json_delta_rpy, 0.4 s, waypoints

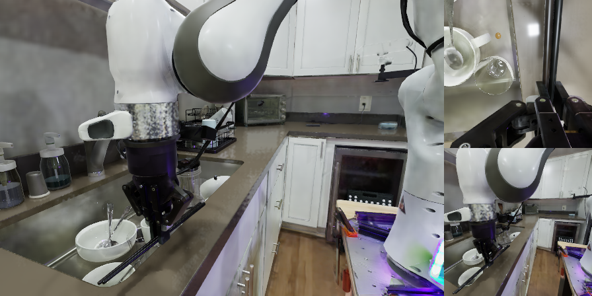R 459 253 51, -1 -2 -100, -99 12 1, 12. Camera 239 534 278, 35 -91 -23, -93 -36 0

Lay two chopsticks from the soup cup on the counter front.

{"arm": {"position": {"x": -21.0, "y": 3.4, "z": -12.9}, "rotation": {"roll": 1.4, "pitch": -0.3, "yaw": 7.3}, "grip": 0.00}}
